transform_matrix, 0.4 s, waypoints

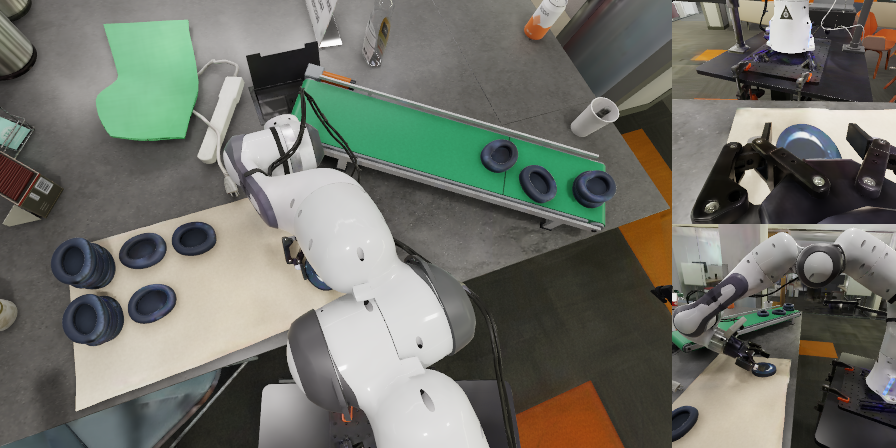R 432 153 50, -87 -30 -38, -33 95 0, 88. Camera 291 202 818, 32 -9 -94, -1 -100 9
matrix: -0.359 -0.326 -0.875 0.432 -0.121 0.946 -0.302 0.153 0.926 -0.002 -0.379 0.050; gripper: 0.088

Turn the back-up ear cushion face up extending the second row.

matrix: -0.506 -0.332 -0.796 0.478 -0.176 0.943 -0.282 0.170 0.845 -0.003 -0.535 0.073
